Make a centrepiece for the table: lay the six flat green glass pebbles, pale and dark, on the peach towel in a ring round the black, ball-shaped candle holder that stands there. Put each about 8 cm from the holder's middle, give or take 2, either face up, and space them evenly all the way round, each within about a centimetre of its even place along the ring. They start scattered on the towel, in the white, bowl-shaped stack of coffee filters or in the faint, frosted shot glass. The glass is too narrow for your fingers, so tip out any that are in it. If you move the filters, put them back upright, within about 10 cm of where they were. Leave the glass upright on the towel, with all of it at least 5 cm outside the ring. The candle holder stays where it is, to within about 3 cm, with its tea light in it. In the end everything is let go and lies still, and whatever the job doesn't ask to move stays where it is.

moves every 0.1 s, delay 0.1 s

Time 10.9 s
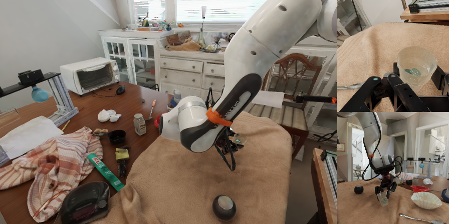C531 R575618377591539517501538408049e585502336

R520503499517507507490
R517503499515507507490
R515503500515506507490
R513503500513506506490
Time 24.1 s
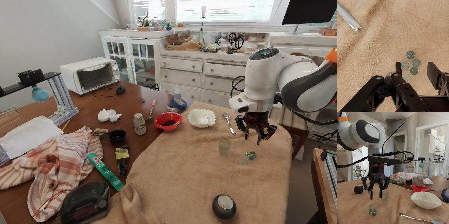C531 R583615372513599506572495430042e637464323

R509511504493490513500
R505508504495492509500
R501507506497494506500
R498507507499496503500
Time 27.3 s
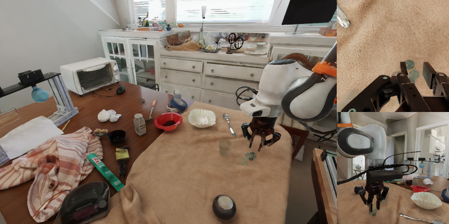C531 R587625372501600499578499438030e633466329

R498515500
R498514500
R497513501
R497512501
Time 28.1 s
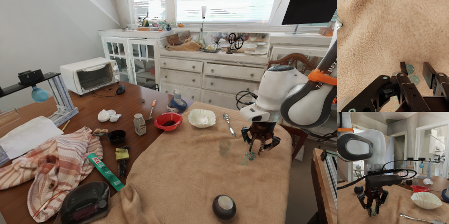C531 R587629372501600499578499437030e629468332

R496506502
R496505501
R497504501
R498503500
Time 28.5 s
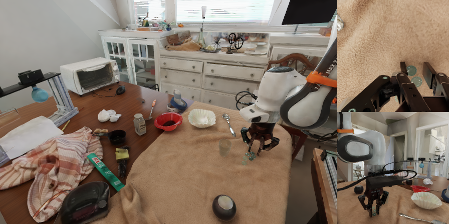C531 R587630372500600500578500437030e628468333

R498501499
hold
hold
hold
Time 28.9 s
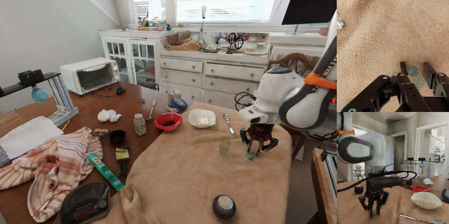C531 R586631372500600500578500437030e627469334

hold
hold
hold
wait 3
R501499500500500500469
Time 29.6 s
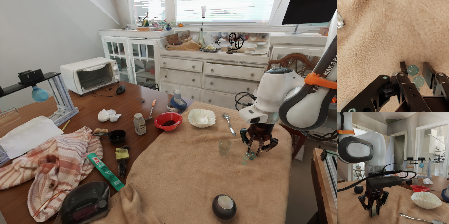C531 R586631372500600500578500437030e627469334

R501499500500500500469
R501499500500500500472
R501499500500500500483
R501499500500500500484
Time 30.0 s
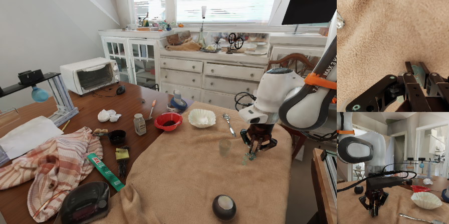C531 R586631372500600500578500437016e628468333

R501499500500500500484
R501499500500500500484
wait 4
R501492499
R501484499
R502471499
R503461497
R504468497
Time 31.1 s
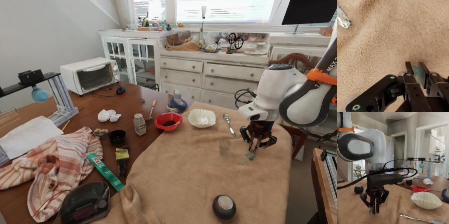C531 R585626373500600500577500437016e631467330

R505478496
R506489495
R506497495
R506500497
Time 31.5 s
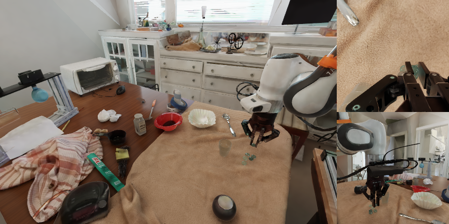C531 R585620373499600500577501437016e637464326

R504500498
R502500500
hold
hold
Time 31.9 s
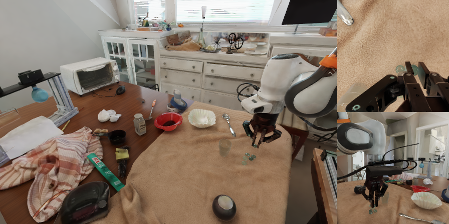C531 R586620372500600500578500437016e638464325

hold
hold
hold
R495497493500501500490
R489495485500503500490
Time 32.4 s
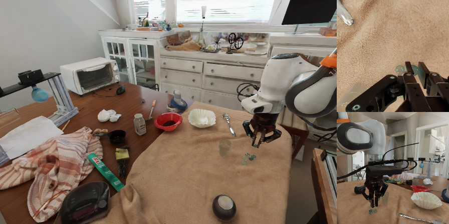C531 R586620372500600500578500437016e638464325

R481494473499505501490
R474495463499507501490
R471497456498508501490
R470498453498509501490
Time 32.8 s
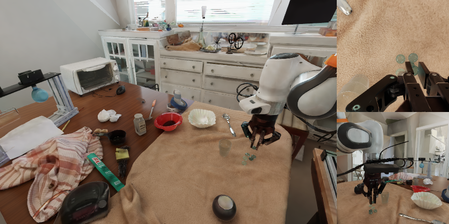C531 R581619365501600500574500433016e638464323

R471499452497509501490
R471500453497510501490
R471500453497510502490
R471501454497510502490
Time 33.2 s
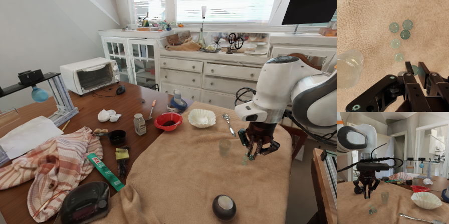C531 R573618353500600499568499427016e637464320

R470501454497510502490
R468502454497510501490
R466504455497510501490
R465507455497510501490
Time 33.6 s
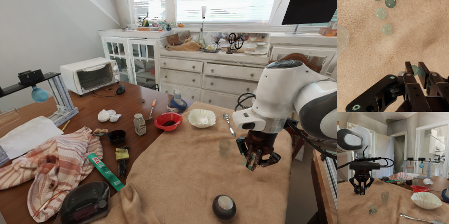C531 R566617340499600498561499421016e635464317

R473508467497507501490
R475515470496507501490
R477519473496506501490
R476522474497506501490
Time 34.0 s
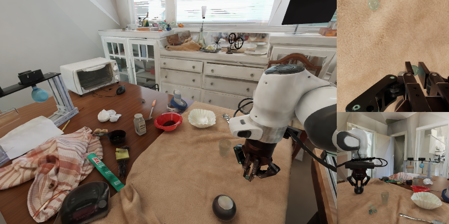C531 R561618332499600497556498417016e632464317

R479519479497505502490
R482521483498503502490
R484522488498502502490
R486522489498502502490
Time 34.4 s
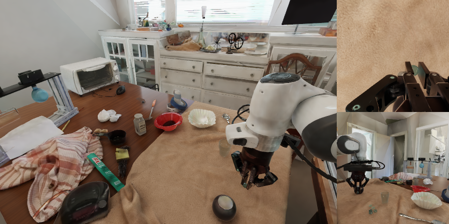C531 R558622329499600496553497415016e627466318

R486522490499502502490
R487519491
R488517492
R489517494
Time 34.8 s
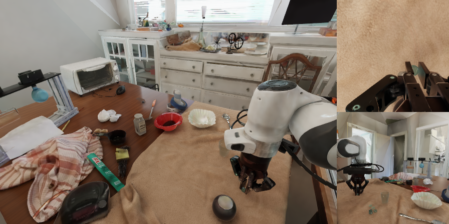C531 R557626327499600495552496415016e623467320

R489516496
R490516496
R490515497
R490513497
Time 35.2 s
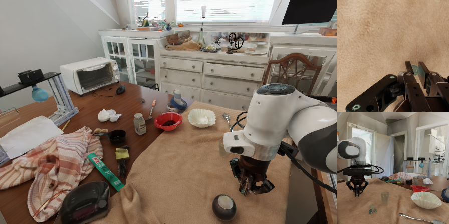C531 R557628327499600495552496414016e620468321

R490511497
R490509496
R491509496
R493508496
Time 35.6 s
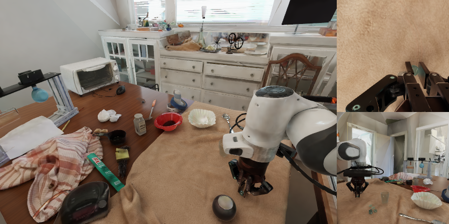C531 R556629327498600495552497414016e618469321

R495506498
R497503500499500500514
R499501501500500500511
R500499501500500500511
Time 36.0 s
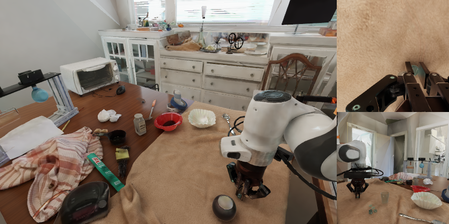C531 R555631326498600495552497415023e616470322

R501498501
R501498500
R501498500
R501498500
R501498500
R501498500
R501498500
R501498500
R501498500
R501498500
R502498500
R502499500
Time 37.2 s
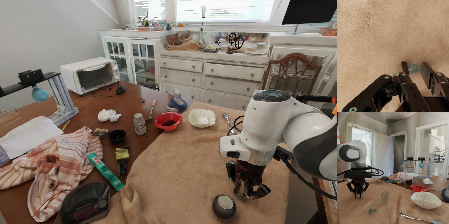C531 R554631326497600495552497414027e616470322

R503500499
R503500499
R503500499
R503500499
R502500499
hold
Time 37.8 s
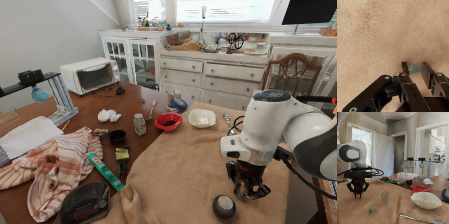C531 R555631326497600495552497414027e616470322

hold
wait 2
R501491501
R502482502
R505473511498502501500
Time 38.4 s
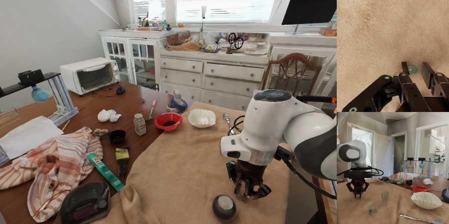C531 R555629326498600495552497415027e618469321

R509466518497503502500
R514469528496505502500
R518475534496506503500
R520483537496506503506
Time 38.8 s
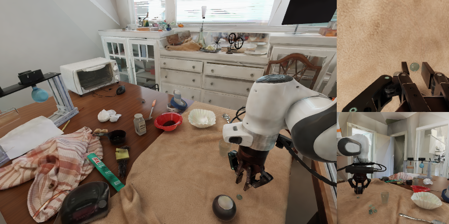C531 R557621333496600492549495413027e626466319

R521490538495506503506
R521496539495507503507
R520499540494507503500
R519501540494507503500
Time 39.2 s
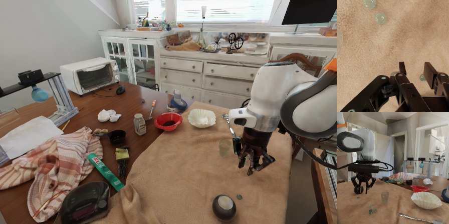C531 R564619344492599488544493410035e632464320

R517502538495507502500
R511502529496505502500
R507504524496504502500
R504506521497504502500
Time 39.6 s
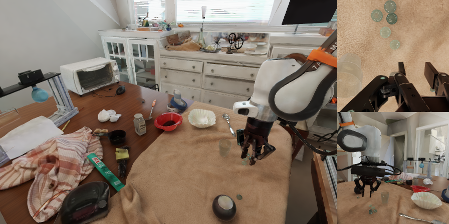C531 R570619353490598485540490409035e634464322

R502508520497504502500
R501510520497504501500
R500510517497503501500
R498512514497502500500
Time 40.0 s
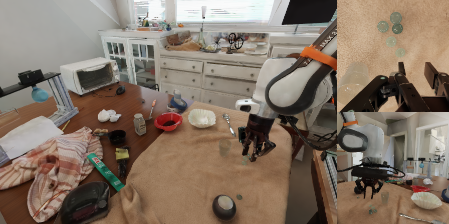C531 R572620356488598484538489408035e633465323

R496514511
R495515509
R494517508
R494517509
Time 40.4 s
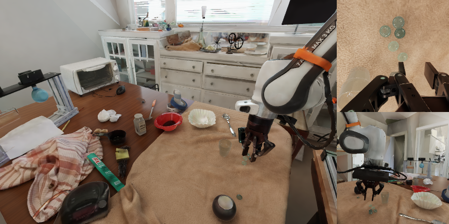C531 R572622357488598482538487408035e632465325

R494514509
R494512510
R494509510
R494508511
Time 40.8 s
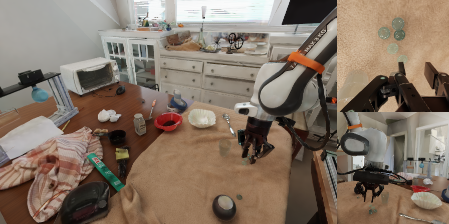C531 R572624356489597480538486408035e630466326

R494507511
R494507511
R495507510
R497506507
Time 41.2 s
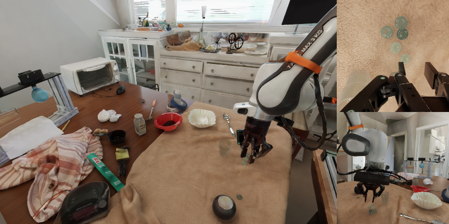C531 R571624358488597481537486408035e628467327

R499505504
R500502502
hold
R500498500
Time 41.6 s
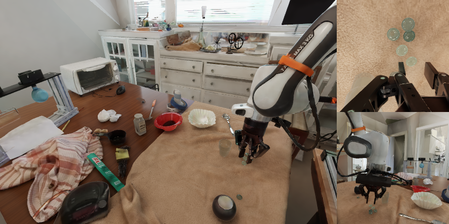C531 R571626359488598481536487408035e626468329

R500497499
R501497499
R501498499
R501498499
R501498499
R501498499
R501498499
R500501498
R500505498
R500508497
R500508497
R500510496
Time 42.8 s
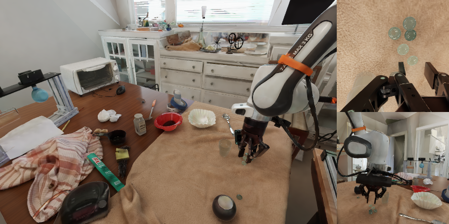C531 R570626359487597481536487408035e626468329

R500512496
R499513496
R499513496
R499511497
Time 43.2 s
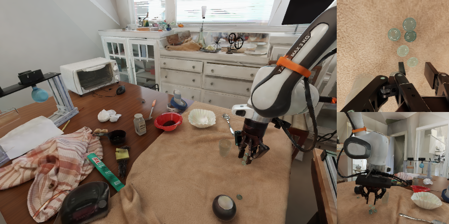C531 R571627359487597482536487408035e625468330

R499509497
R498507498
R498506498
R498506498
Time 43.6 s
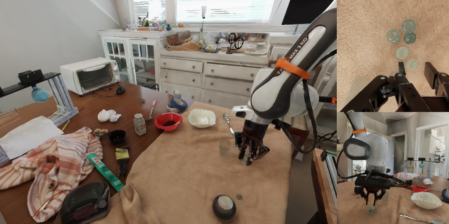C531 R571628359487597482536487408035e624469330

R498506498
R498506499
R498505500
R498503501
R498501501
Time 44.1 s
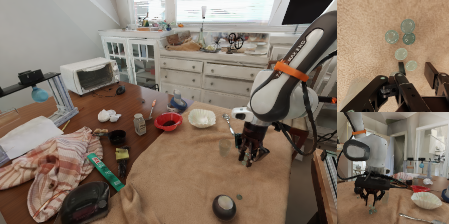C531 R571630358488598482536487408035e623469331

R498500501
hold
hold
hold
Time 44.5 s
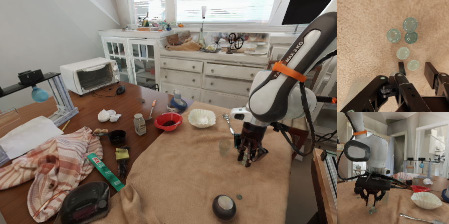C531 R570630358488598482536487408035e623470331

hold
hold
R501499500500500501464
R501499500500500501464
R501499500500500500468
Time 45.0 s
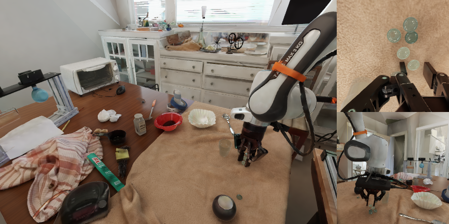C531 R570630358487597481536487408022e623470331

R501499500500500500477
R501499499500500500483
R501499499500500500483
R501499499500500500483
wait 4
R502491501
R503484502
R505471505
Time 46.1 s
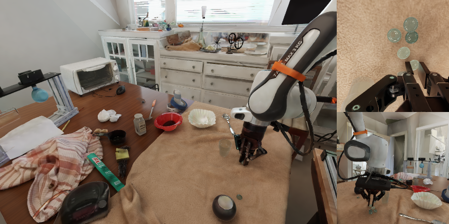C531 R570629359487597482537488408017e624469330

R508461505
R509467503
R510476500
R510487496
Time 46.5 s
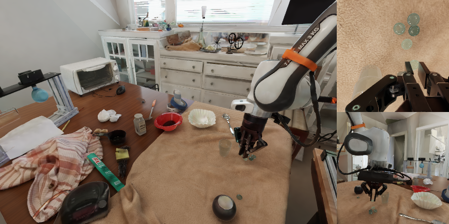C531 R569621361485597483537490408017e630466327

R509495495498501497490
R508498496498501497490
R507498496498501497490
R505498498
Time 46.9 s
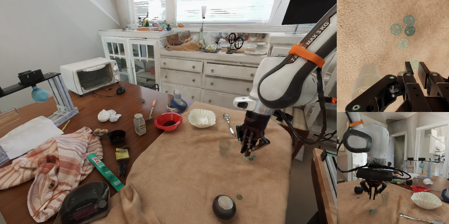C531 R571620361487597482536488408017e632465325

R503497498
R500498499
hold
hold
